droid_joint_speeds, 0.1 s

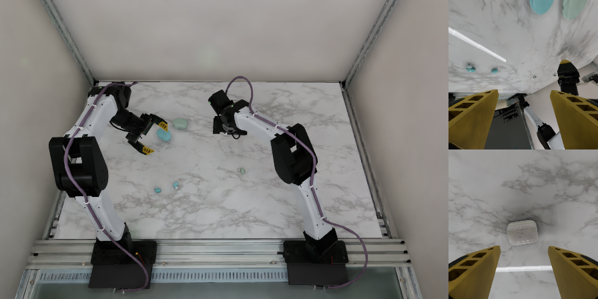R joints 36 132 107 -45 15 33, 455 -37 52, 42 -2 -91, -3 -100 1, 74. L joints 2 108 89 -74 35 -48, 344 212 146, -3 -59 -81, 76 -53 36, 76. Camera -164 1 956, 50 -1 -86, -1 -100 1

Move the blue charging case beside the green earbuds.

[0.00, 0.00, 0.00, 0.00, 0.00, 0.00, 0.21, -0.09, 0.25, 0.27, 0.00, -0.25, 0.55, 0.18]
